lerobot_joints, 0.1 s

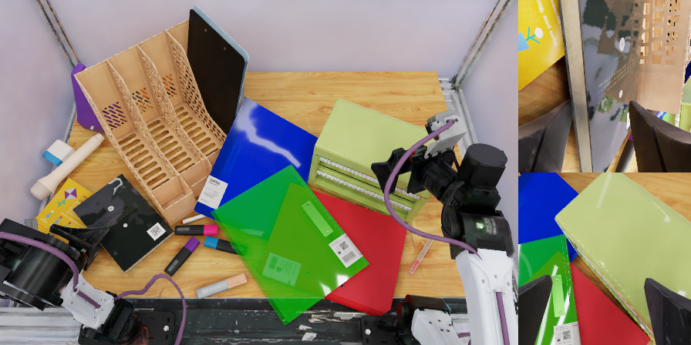R joints -6 46 48 -22 -30 -4, 284 -253 269, 86 42 -31, 40 -91 -12, 91. L joints 69 90 22 -8 68 4, 206 405 36, 89 -25 -37, 26 -40 88, 54. Camera -167 7 972, 51 1 -86, 2 -100 -1
{"right_j1.pos": -5.9, "right_j2.pos": 46.3, "right_j3.pos": 47.9, "right_j4.pos": -22.2, "right_j5.pos": -30.3, "right_j6.pos": -3.5, "right_grip.pos": 100, "left_j1.pos": 69.0, "left_j2.pos": 90.3, "left_j3.pos": 21.9, "left_j4.pos": -8.3, "left_j5.pos": 67.9, "left_j6.pos": 4.2, "left_grip.pos": 59}

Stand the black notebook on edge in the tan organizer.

{"right_j1.pos": -5.9, "right_j2.pos": 46.3, "right_j3.pos": 47.9, "right_j4.pos": -22.2, "right_j5.pos": -30.3, "right_j6.pos": -3.5, "right_grip.pos": 100, "left_j1.pos": 66.3, "left_j2.pos": 92.2, "left_j3.pos": 23.3, "left_j4.pos": -6.4, "left_j5.pos": 67.9, "left_j6.pos": 2.0, "left_grip.pos": 59}
